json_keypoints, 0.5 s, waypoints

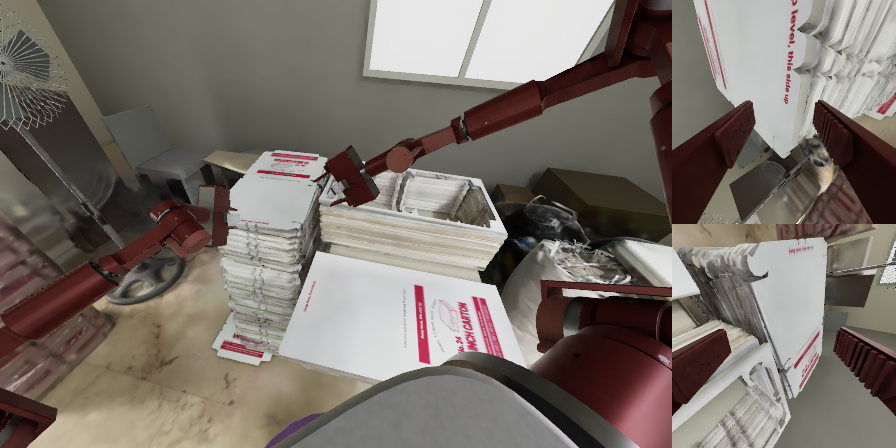R 661 -307 282, 61 45 -66, 53 39 76, 87. L 748 -11 201, 65 -36 -67, -59 32 -74, 49. Base. Head -28 40. Camera 91 -24 693, 66 -38 -65, -46 -89 5
{"right": {"points": [587.6, -360.4, 360.6, 632.5, -327.9, 241.3, 688.9, -285.7, 322.4]}, "left": {"points": [669.2, 31.8, 281.4, 727.1, 0.2, 175.3, 767.9, -22.0, 227.0]}, "base": [0.0, 0.0, 0.000], "head": [-0.486, 0.699]}

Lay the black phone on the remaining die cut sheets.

{"right": {"points": [584.7, -468.8, 391.1, 597.6, -474.1, 259.4, 669.6, -405.9, 311.3]}, "left": {"points": [653.7, 53.3, 300.2, 712.2, 21.7, 194.5, 752.6, -0.4, 246.1]}, "head": [-0.486, 0.697]}
